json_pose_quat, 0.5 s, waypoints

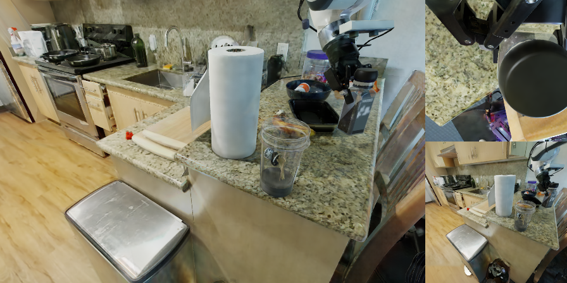R 489 -75 149, -65 24 -72, -35 -94 0, 54. Camera 259 585 378, 69 -50 -52, -60 -80 -2
{"arm": {"position": [0.489, -0.075, 0.149], "rotation": [0.065, -0.914, 0.165, 0.366], "gripper": 0.054}}

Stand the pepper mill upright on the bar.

{"arm": {"position": [0.486, -0.048, 0.129], "rotation": [0.085, -0.901, 0.190, 0.380], "gripper": 0.014}}
